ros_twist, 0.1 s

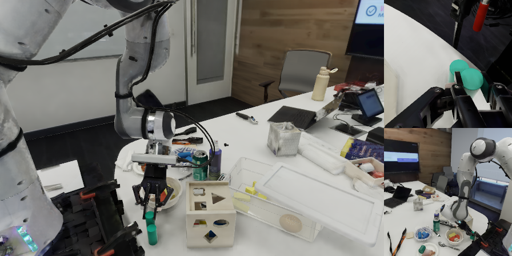R 290 7 79, -45 -59 -67, -81 59 2, 28. Camera 131 -511 636, 46 77 -44, 86 -52 -1

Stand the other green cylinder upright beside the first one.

twist: {linear: {x: 0.005, y: -0.004, z: 0.003}, angular: {x: 0.00, y: -0.01, z: 0.04}}
gripper: {position: 0.001}
